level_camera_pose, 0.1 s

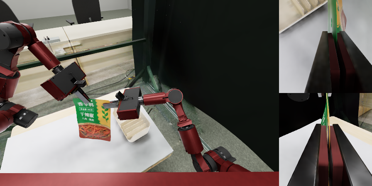R -141 407 332, -97 23 3, 8 21 97, 1. L -226 384 343, 46 87 -18, -8 -17 -98, 2. Base. Camera 669, 0 71 71, 100 0 0
R465602333403523503508521597001 L443596336546587482492483402002 B500500500

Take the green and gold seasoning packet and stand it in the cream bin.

R465602333403524504509520598000 L443596336546587482492483402041
